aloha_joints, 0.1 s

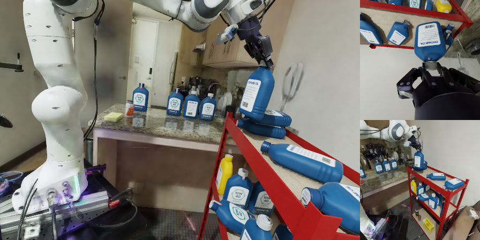R joints -34 -10 -7 -106 -6 139 5, 495 -447 406, 47 -49 -73, 71 70 -1, 40. Camera -196 -661 342, 75 61 -27, 66 -74 15
[-0.589, -0.172, -0.125, -1.855, -0.110, 2.433, 0.093, 0.47]

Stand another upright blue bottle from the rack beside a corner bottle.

[-0.549, -0.306, -0.130, -2.007, -0.042, 2.471, -0.014, 0.01]
